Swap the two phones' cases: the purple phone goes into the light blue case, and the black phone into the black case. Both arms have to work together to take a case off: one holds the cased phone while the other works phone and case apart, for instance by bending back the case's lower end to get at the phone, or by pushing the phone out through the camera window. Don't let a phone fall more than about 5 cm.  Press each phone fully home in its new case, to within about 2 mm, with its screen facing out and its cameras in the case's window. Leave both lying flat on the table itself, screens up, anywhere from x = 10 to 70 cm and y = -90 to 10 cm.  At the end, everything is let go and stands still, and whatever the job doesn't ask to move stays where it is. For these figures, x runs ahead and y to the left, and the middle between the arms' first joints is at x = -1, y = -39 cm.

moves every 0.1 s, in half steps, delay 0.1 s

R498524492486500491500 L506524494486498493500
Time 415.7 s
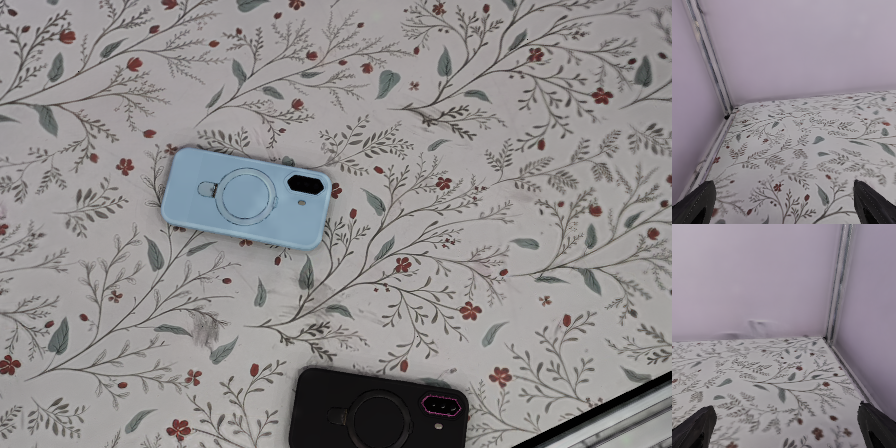C575 R585651361463505593593496537094 L403656277461511592592509538095

R497548486475500485500 L512548488472498489500
R491550468465498479500 L529548481461498484500
R484538453463496475500 L545540478457500484500
R478522443463494473500 L557524474455500484500
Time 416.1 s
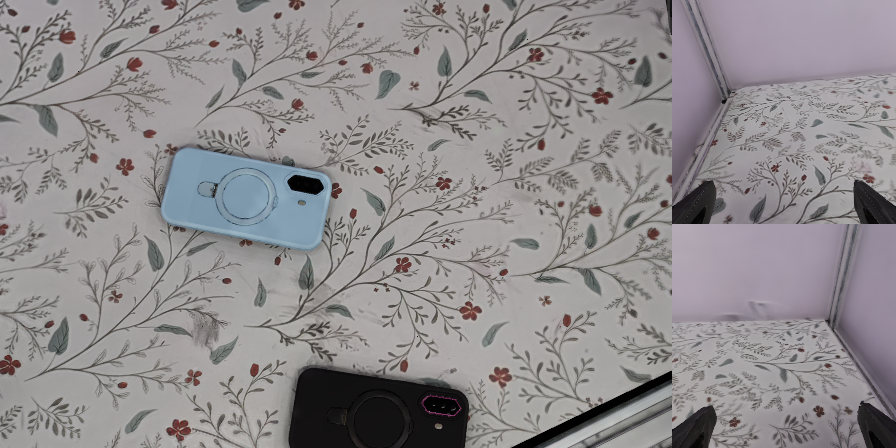C575 R583656357462519591592495540094 L407661275463525589593509536095

R476516439461494470500 L561518474453500486500
R474516437457494468500 L563516472449498484500
R477516431455494466500 L567516469445498482500
R479518421449494464500 L576516459439496480500
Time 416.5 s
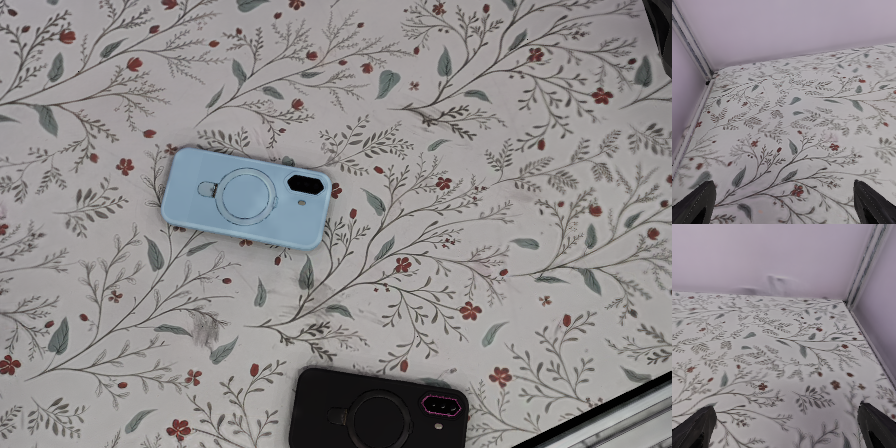C575 R577654347458537583587490548094 L419659273468543585595510530095

R479518411446494460500 L582512453435496479500
R478512399442492458500 L592508446431498477500
R478508389440490456500 L596504438427498477500
R477504375434488449500 L609502428419500477500
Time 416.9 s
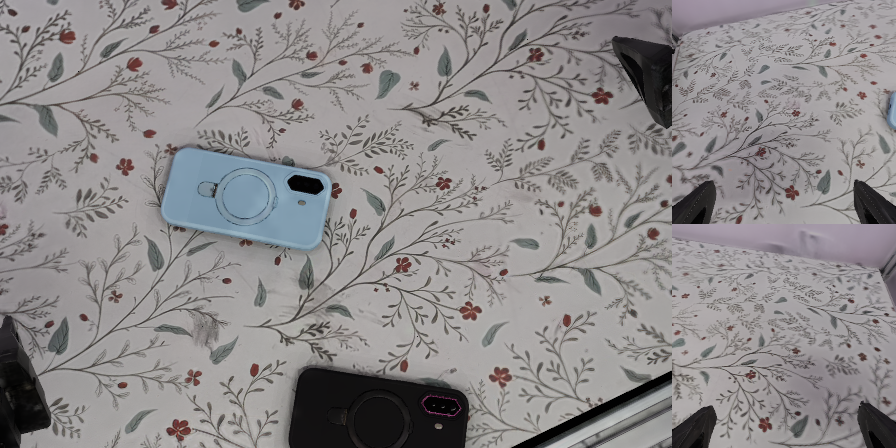C575 R568652333458561567580490559094 L435656269478566571597508522095

R475508365428486443500 L619500423411500477500
R470504353422482437500 L631490423407502476500
R468496345418480435500 L639482423405504476500
R461490358426480441500 L626476441421504479500
